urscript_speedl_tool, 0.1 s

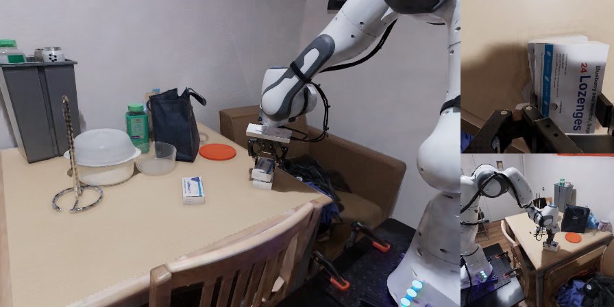R 154 469 931, -1 100 1, -95 -1 30, 60. Camera 522, 3 41 91, 100 -7 0

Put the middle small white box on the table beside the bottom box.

speedl(in_tool([-0.003, 0.000, -0.005, 0.00, 0.00, 0.00]), a=5)
rq_move(197)
